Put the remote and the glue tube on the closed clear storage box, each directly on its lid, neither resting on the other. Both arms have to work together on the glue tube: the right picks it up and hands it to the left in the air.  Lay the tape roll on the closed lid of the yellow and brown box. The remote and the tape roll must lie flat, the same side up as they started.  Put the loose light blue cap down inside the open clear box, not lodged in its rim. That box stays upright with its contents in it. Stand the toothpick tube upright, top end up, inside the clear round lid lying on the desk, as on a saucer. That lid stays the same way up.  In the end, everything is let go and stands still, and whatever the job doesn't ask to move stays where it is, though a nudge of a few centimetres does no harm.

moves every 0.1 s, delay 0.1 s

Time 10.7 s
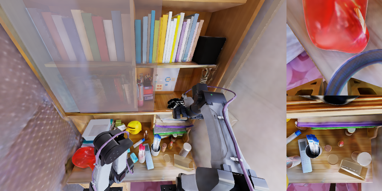C535 R565606347496588547600503504093 L444702304444578527554509584019

L470460531515488514490
L467462544517485515490
L474466561513487512490
L483469573509492508490
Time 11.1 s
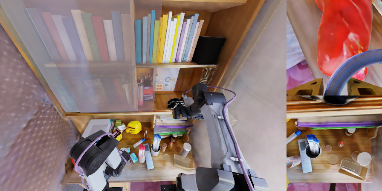C535 R565606347496588547600503504093 L435694312432570523535504593019

L497476582504500501490
L507483581499506496490
L516492584498512493490
L521500588499514490490
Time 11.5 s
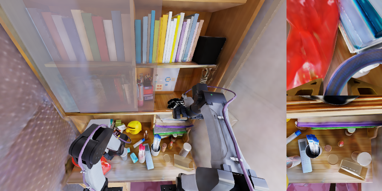C535 R565606347496588547600503504093 L435689338434571525534499594019

L514504577496513490490
L505503568493511491490
L491497560495506492490
L481493556496503493490
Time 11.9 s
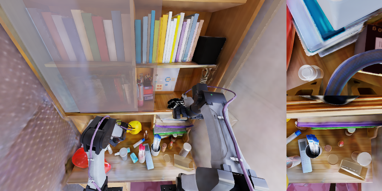C535 R565606347496588547600503504093 L437692359443579525542501591019

L481498542499501496490
L485503531501500498490
L494504518
L499499515503501500490
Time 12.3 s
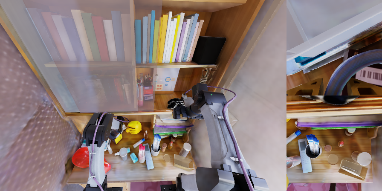C535 R565606347496588547600503504093 L431695366445581520540504591019

L500492517505501500490
L499490518506501500490
L499490518506501500490
L499490518506501500490
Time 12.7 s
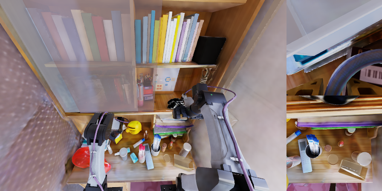C535 R565606347496588547600503504093 L431695366446581520541505591019

L499491516506500500490
L499494511504500500490
L499496507503500500490
L499497505
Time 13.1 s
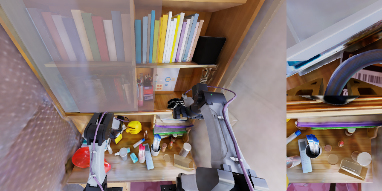C535 R565606347496588547600503504093 L431693369446581522541503591019

L500497504
L500498504
L500498503
L500498502
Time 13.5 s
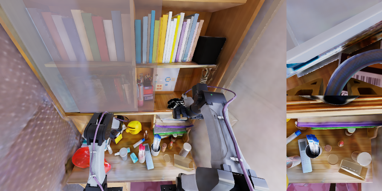C535 R565606347496588547600503504093 L431693370446581523541502591019

hold
hold
hold
L500504505502500499490
L500509509504500499490
